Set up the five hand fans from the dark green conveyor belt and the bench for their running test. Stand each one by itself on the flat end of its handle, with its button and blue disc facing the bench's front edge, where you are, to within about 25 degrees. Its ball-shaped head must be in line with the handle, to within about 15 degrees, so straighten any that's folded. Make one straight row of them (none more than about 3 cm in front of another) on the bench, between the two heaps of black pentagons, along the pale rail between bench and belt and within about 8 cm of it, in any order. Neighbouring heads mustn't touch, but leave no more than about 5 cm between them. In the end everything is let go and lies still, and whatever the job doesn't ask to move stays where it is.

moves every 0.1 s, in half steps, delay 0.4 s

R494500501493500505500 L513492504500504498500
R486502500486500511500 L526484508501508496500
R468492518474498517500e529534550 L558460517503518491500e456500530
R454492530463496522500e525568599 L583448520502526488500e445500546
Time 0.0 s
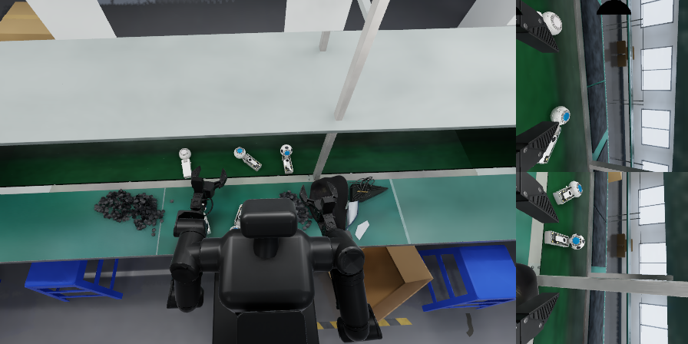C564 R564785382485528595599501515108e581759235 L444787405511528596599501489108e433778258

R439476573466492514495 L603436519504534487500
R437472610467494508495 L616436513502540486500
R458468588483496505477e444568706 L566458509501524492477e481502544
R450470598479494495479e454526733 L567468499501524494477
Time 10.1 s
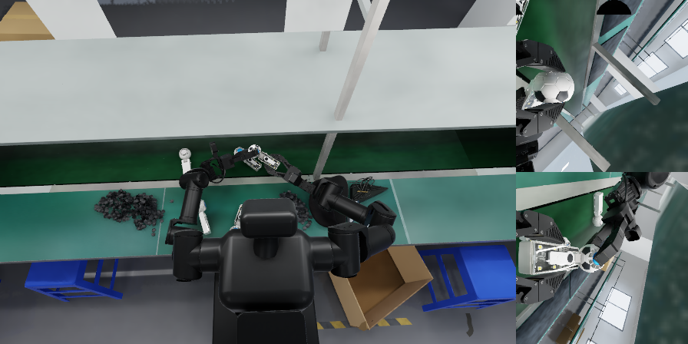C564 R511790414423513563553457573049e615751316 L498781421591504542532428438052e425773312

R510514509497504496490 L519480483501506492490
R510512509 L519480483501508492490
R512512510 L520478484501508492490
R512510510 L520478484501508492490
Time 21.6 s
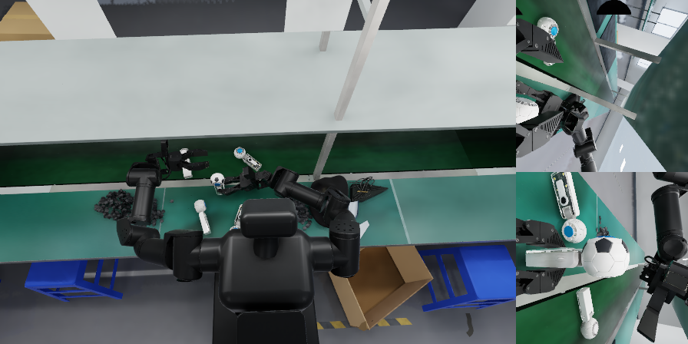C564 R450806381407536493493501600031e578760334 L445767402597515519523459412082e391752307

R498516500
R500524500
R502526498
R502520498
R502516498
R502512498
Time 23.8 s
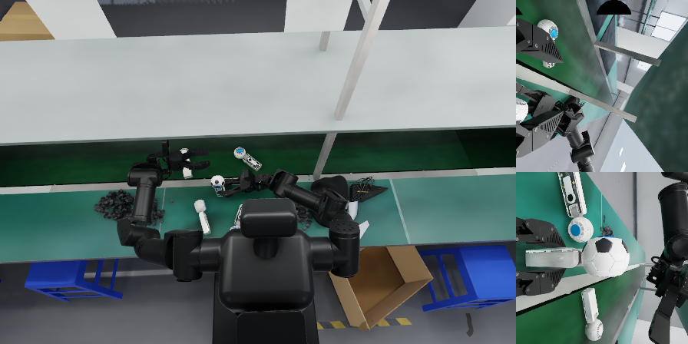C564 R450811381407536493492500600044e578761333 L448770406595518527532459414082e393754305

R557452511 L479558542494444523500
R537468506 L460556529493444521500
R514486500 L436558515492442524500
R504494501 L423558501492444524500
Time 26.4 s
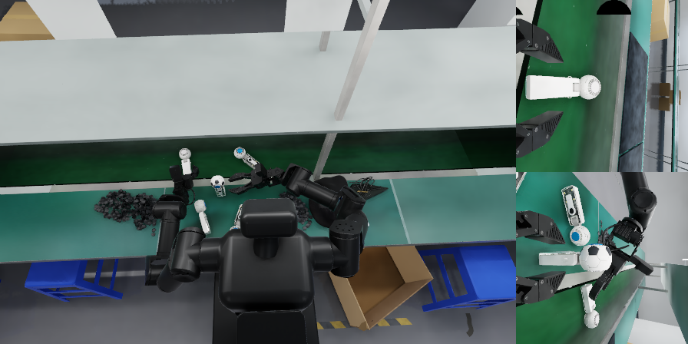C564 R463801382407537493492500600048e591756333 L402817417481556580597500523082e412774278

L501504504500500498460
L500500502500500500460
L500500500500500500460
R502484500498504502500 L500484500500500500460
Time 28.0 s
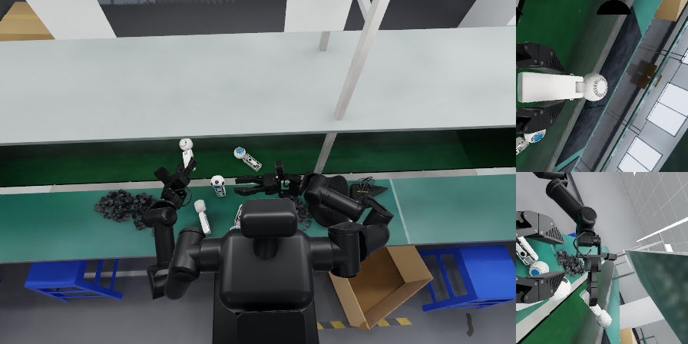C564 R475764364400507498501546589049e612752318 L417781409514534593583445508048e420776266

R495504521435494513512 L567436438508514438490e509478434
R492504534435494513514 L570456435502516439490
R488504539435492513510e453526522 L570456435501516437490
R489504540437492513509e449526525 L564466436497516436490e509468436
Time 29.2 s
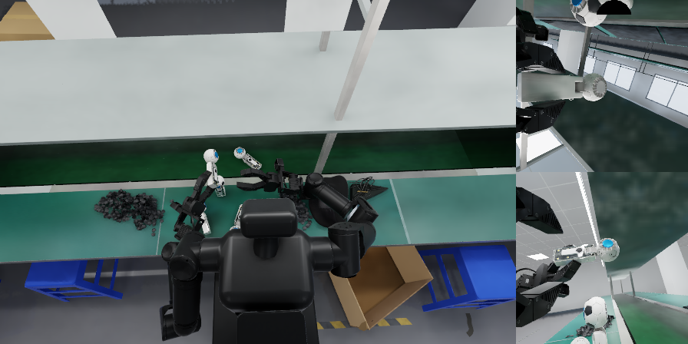C564 R475760374404473499473594480081e600759324 L453750372545473585454411497048e435765234

L512502461483506436490e457454475
L519506466485506446490
L519500470488504453490
L516498475495502468490e471480495
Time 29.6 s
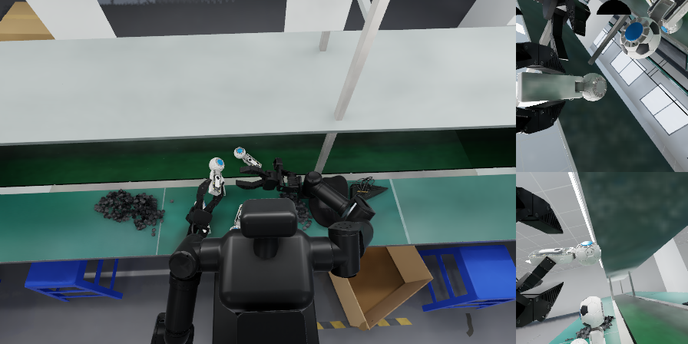C564 R475760375404472500473594478081e598759325 L456751363534463586415448511048e431756226

L514496477497502482490e460480501
L516498485499504494490
L505496495
L502496500
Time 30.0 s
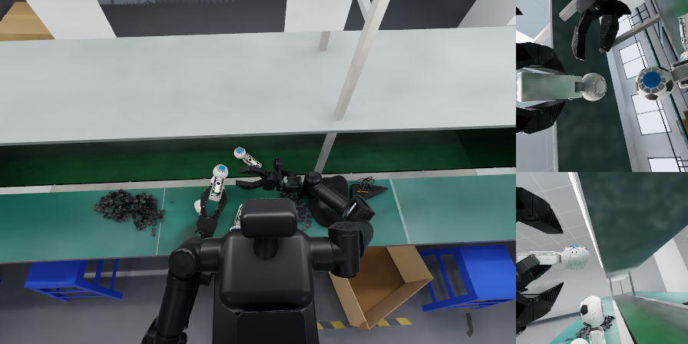C564 R474760375404472500473594478081e598759325 L458751358524461589405474514048e427751223

L500496500
hold
hold
hold
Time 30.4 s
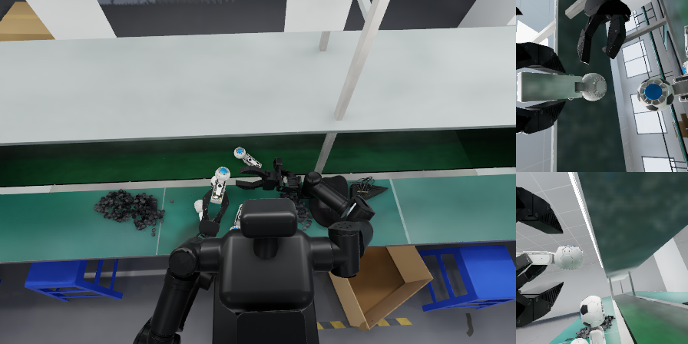C564 R474760375404472500473594478081e597759326 L460751356524461589404476516048e424749223

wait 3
R490496500
R478492502
R458484501498496498500
R443476501
R440476502
R441480500498500500500
R457486499498500500460
R473488496500498502460
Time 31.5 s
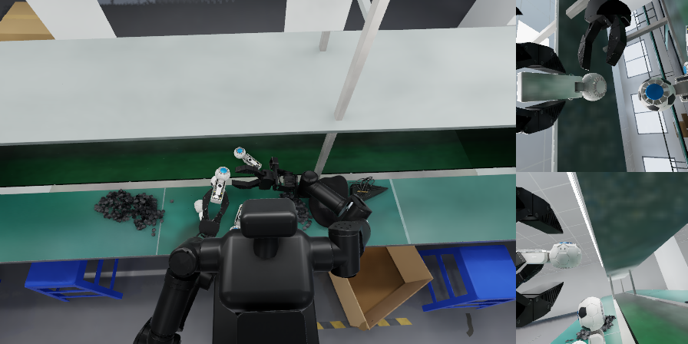C564 R465758376404473499474594477081e592760327 L460751356524461589404476516048e424749223

R488494500500500500460
R496498501500500500460
R500498500500500500460
R500498500500500500460
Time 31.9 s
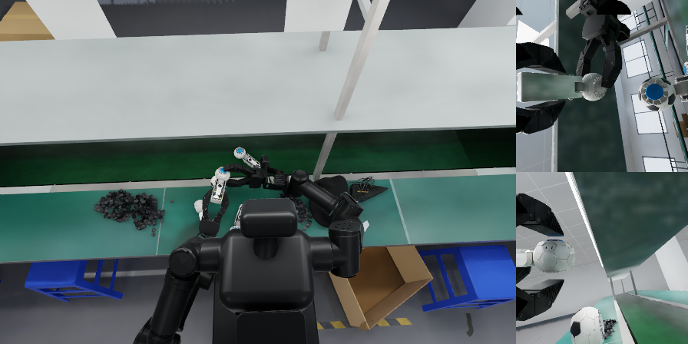C564 R458755376404473499474593476054e588761329 L460751356524461589404476516048e424749223

R500498500500500500460 L502500500500502500531
L502500500500502500531
L502502500500500500528
L498504500500498500513
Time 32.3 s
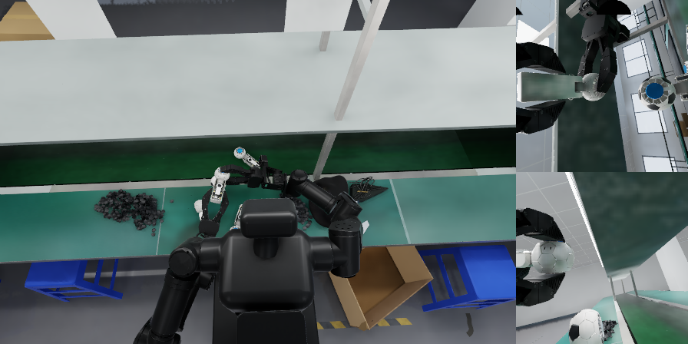C564 R457755376404473499474593476052e587761329 L460751356524461589404477516049e424749223

L496504501
hold
hold
hold
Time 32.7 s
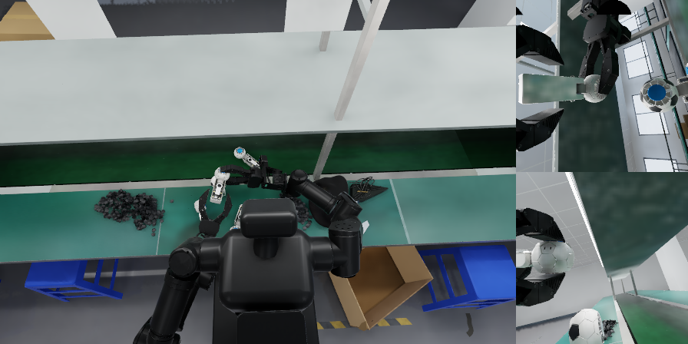C564 R457755376404473499474594476052e587761329 L460750356525460588404476516078e424749223

L495506485
L491512471
L485530450e474464488
L479538437e467458487
L486536466500506522500
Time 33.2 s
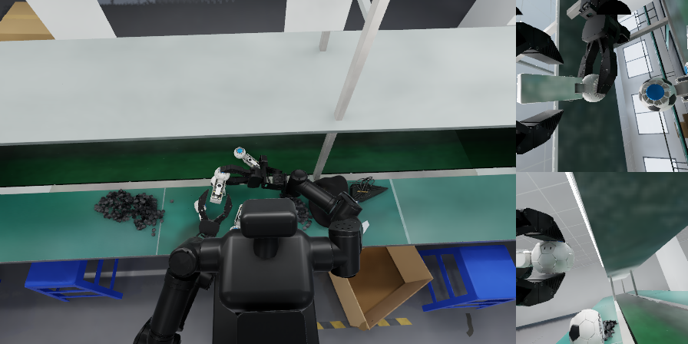C564 R457755376404473499474593476052e587761329 L459751354524459588404477516078e422747222

L490526502505506540500
L481512542509506555500
L473508567511504565500
R504500501510502498490 L462496590512500571500
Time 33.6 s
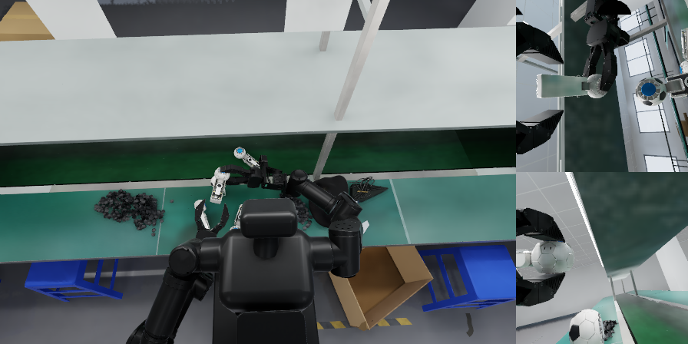C564 R457755376404473499474593476052e587761329 L457756346527461588406472517078e419744222

R508502501517504495490 L457494603508498570500
R523500504537508492490 L450490614499494565500
R536498506555510489490 L449490620490490562500
R549496512563512487490 L451494618477490555500
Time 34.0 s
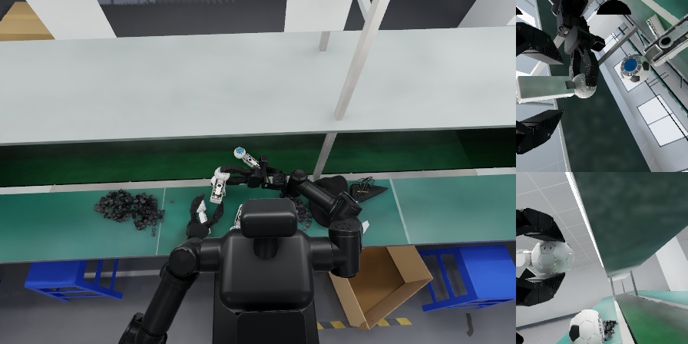C564 R458756376403474499475595480052e589760329 L450760361547475585432428516078e410746229

R555496511567510487490 L453496618466490548500
R561496510568508484490 L459518604456492538500
R563498512568508484490 L467540591448494529500
R565496511571504486490e549480478 L474574573441498520500e441494644
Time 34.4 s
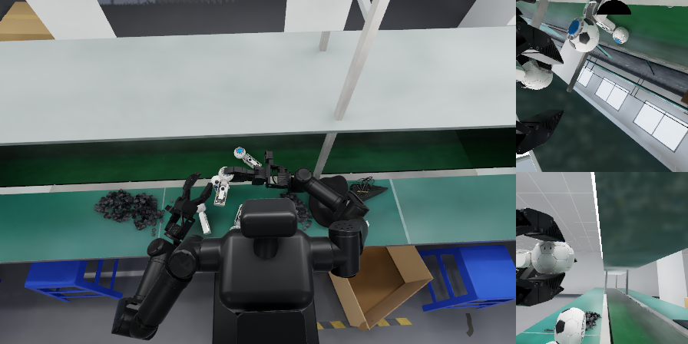C564 R464756377402483497482597515052e595758328 L441762382546504588463410523078e400749241

R566502509569502486490e546482474 L476590563440500516500e460490649
R565518511567500487490 L475606543441502508500
R562536510569498486490 L480614524442506504500
R558566508569496486490 L480606512456506503500e520530572
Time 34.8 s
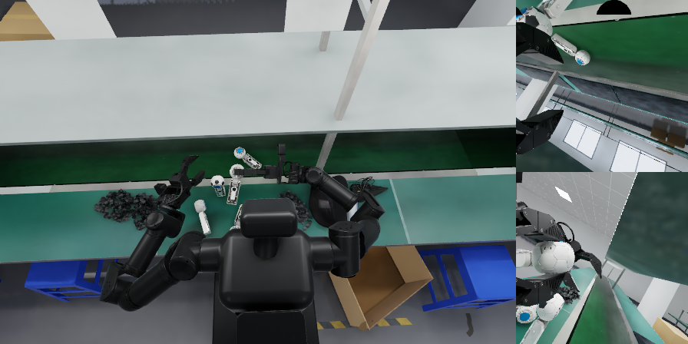C564 R478756379400497496495574567052e607752325 L432776402537553576483424562078e386747268

R554590505566494485490 L483588507470504503500e538554542
R541602505553494487490 L498564500481502497500
R533598505543494489490 L494538503492500499500
R518574501529496493490 L496518501e518524501
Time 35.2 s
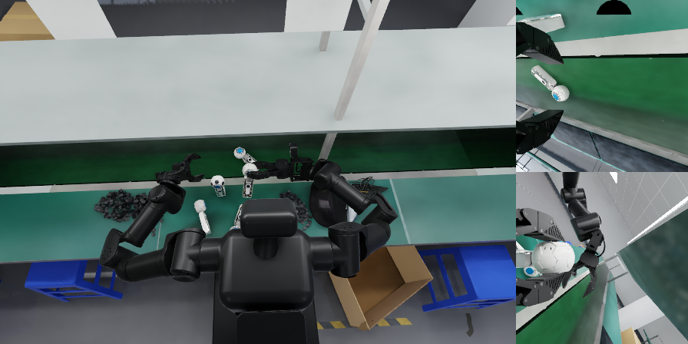C564 R491765382400509495498530595052e613750320 L428798405537578550488451586078e384748287

R510548500515496495490e484524489 L500508500e520526499
R502522500506498499490e489516494
R501506504
hold
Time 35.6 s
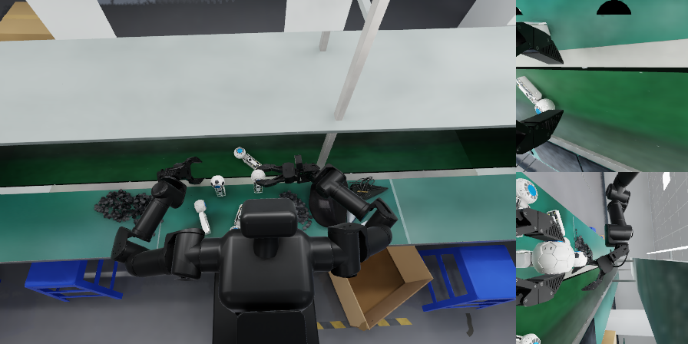C564 R497780383401517496496503600052e613752317 L427805406537581545489456589078e388753290

hold
hold
hold
hold
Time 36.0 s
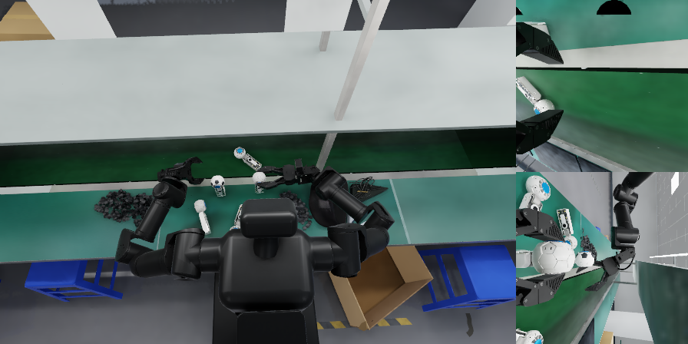C564 R497783383402517495495500600052e612754316 L428805406538581545488456589078e390756290

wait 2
R500508500500500500506
R500516502
R502522502
R502524500
R500520500
R500516498
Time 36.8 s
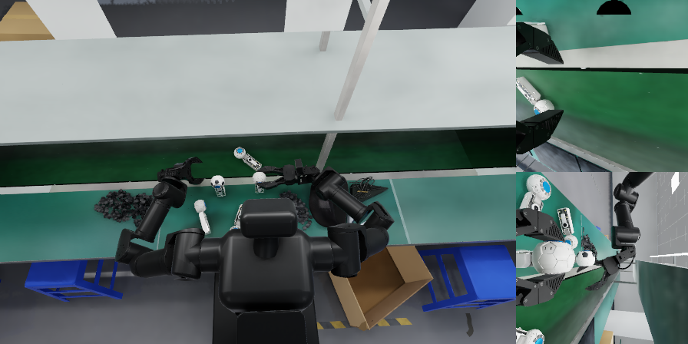C564 R497785383402517495495500600052e611755316 L427805406538581545488456589078e390756290

R500510498
R500508498
R500504498
hold
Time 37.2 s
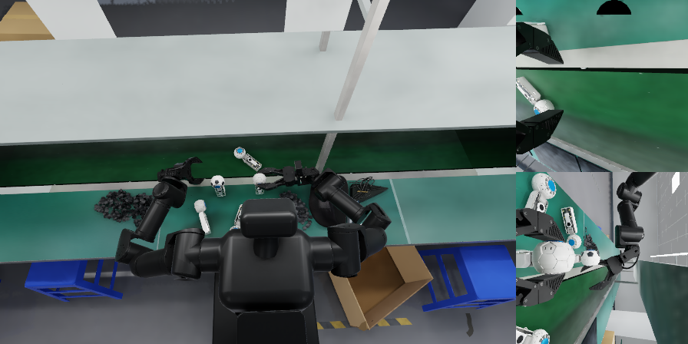C564 R497788384402517495495500600052e610756316 L427805406538581545488456589078e390756290

hold
hold
hold
hold
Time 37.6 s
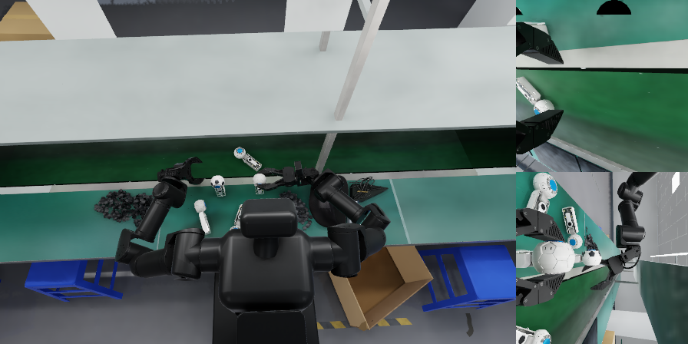C564 R497789383402517495495501600052e609757316 L427805406538581545488456589078e390755291

hold
R500500500498500500517 L511500504496508499500
R500500500498500500517 L520498509493514497500
R512494502500500500514 L549494528486524492500
R525488502500500500505 L576496542478534490500e549516607
R554470505 L597492557478530492507e570516626
R574458504 L608492561479522493507
R569444499500500498500 L615492556481516493520
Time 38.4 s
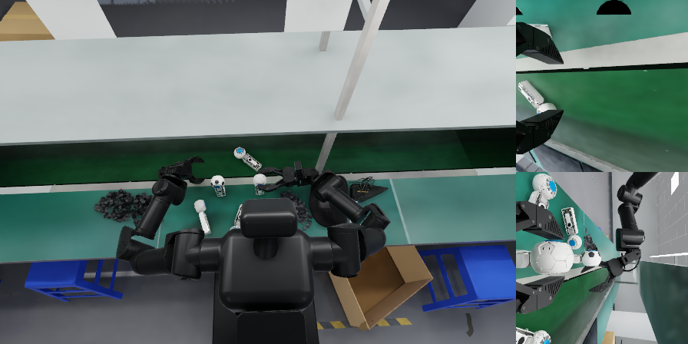C564 R498788383402517495495501600067e611756316 L433806407544583535497463593078e393756298

R550436485496496499500 L615492554481508493517
R522436464491488495500 L613494546479500495520
R502442451491486493500 L613494544479498495513
R481454426489480494511 L595496535481496495507
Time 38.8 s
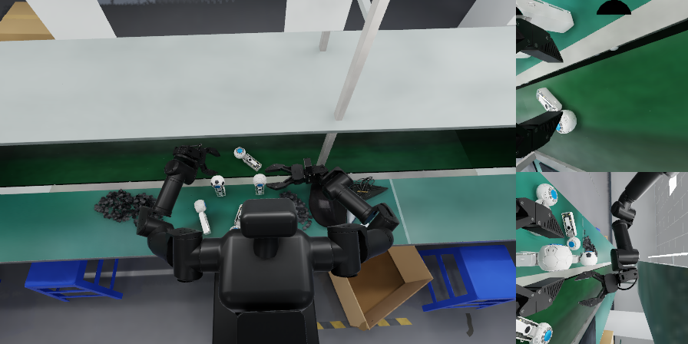C564 R511778383402516494494502600068e618749314 L457806418554583510513480597091e409757323

R472472409484478491511 L576498530483492495500e560462555
R470486410482478491511 L546500521487492496500e537468538
R474494421484480491506e498502500 L527498514490494500500
R483500446488484492500e494508503 L511498506494496499500
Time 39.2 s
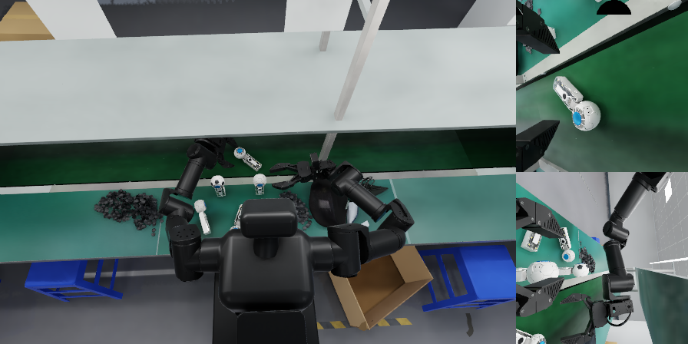C564 R510768371404519481483511598073e624742313 L479805426558582499510494599108e424753338

R488496466493488497500 L505498503
R496498487498494498500 L498500500
R497500494
hold
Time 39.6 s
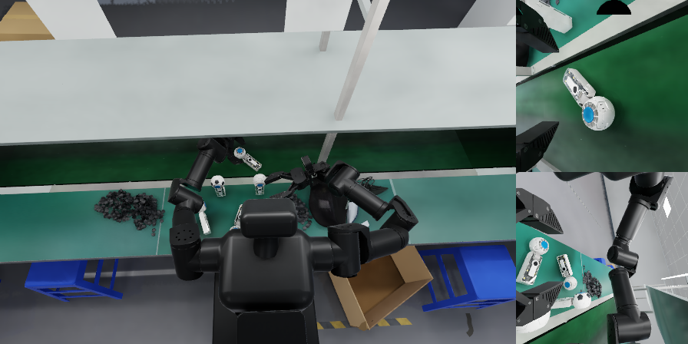C564 R506767358408522468473522594081e625740313 L485805428559581496507500600108e431749343

hold
hold
L504512501
L508524501
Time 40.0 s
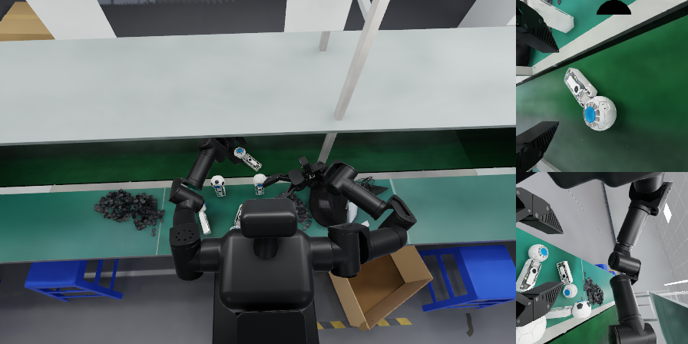C564 R506767356409523465470523593081e624741314 L485805428559581496507500600108e432749343

L520546497
L526562496
L527570493
L523568494
L517548495500500502460
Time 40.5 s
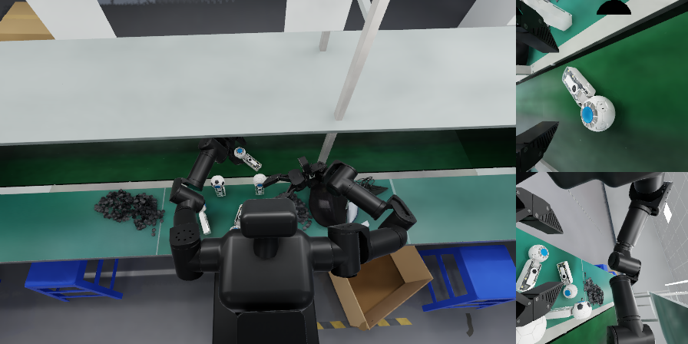C564 R505767356409523465470523593081e624741314 L487811428559580496507500600108e434749344

L510532496500500502460
L506514499500500500460
L502506500500500500460
L499506496498500500460
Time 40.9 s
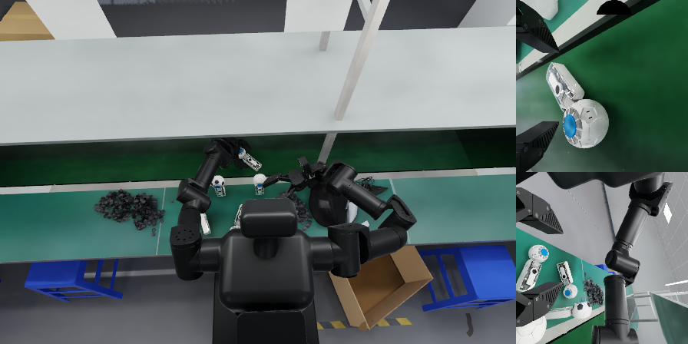C564 R505767356409523465470523593081e624741314 L491822427559581496507500600104e438750344

L499508496498500500460
L497510496498498502460
L497510496498498502460
L499510496498500502460
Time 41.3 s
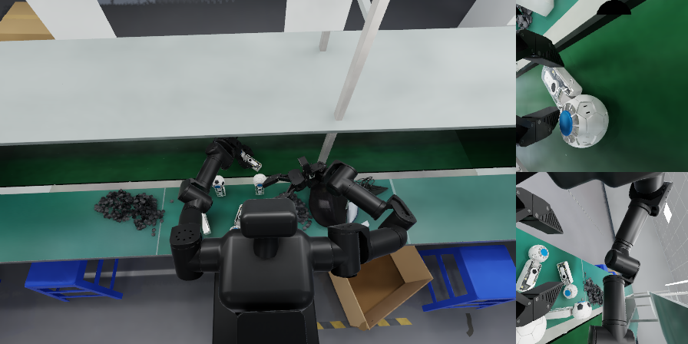C564 R505767356409523465470523593081e624741314 L492822428560580497507499600067e440750344

L497510494
L497510494
L497510496
L497510496
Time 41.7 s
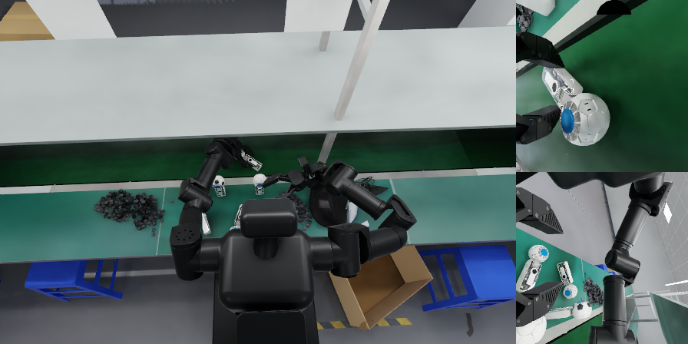C564 R505767356409523465470523593081e624741314 L492822428559580497507499600065e440750344

L497510496
L497510494
L497510494500500500525
L497510496500500500525
L497510496498498500522
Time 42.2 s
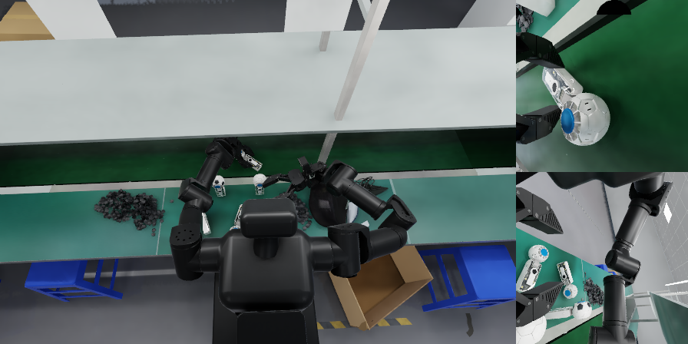C564 R505767356409523465470523593081e624741314 L492822428559580496507499600065e440750344

L500500500500500500510
L502496502
L502496502
hold
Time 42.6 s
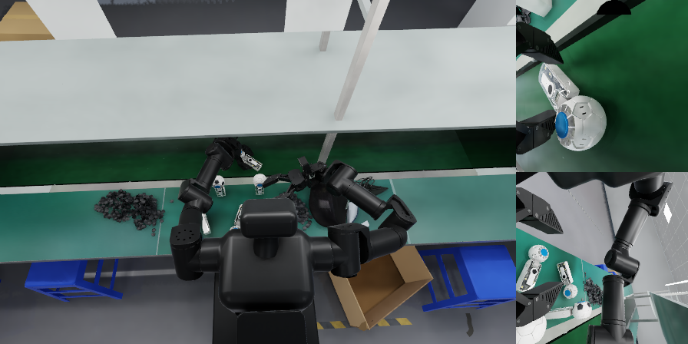C564 R505767356409523465470523593081e624741314 L491824427559581496506500600086e440750344

hold
L502500500502512512500
L502500500504524524500
L506496501504528524500
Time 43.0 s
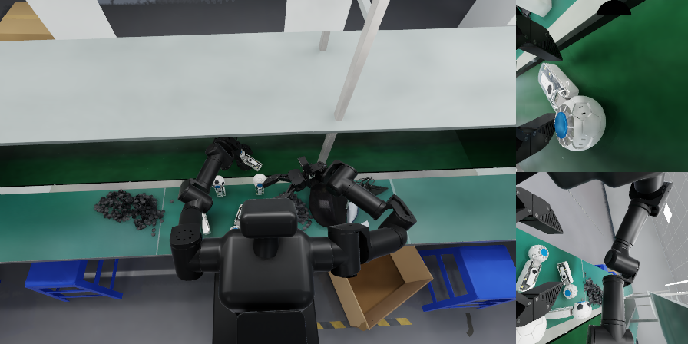C564 R505767356409523465470523593081e624741314 L492823427559581496507500600088e441749345

L500500502504524522500
L494502501502512512460
L498500500499502504460
L496502499498500500460
L500500498500500500460
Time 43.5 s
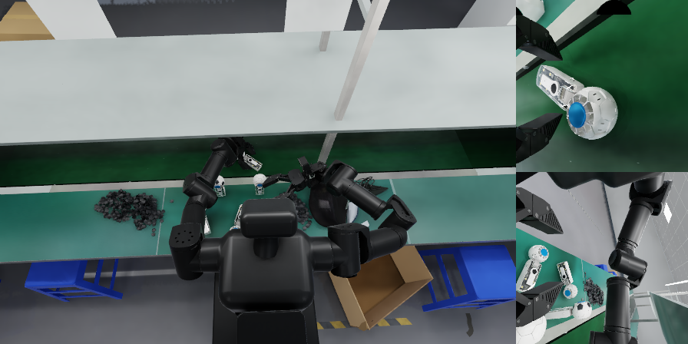C564 R505767356409523465470523593081e624741314 L492823427544589490524499597088e446744348

L500504498500500500460
L500504498500500500460
L498504498500500500460
L500504498
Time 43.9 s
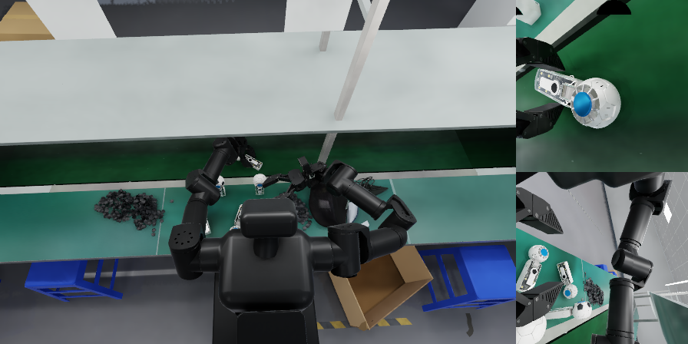C564 R505767356409523465470523593081e624741314 L492823427543590489526499597055e448741350

L500504498
L500504498
L500504498
L500504498
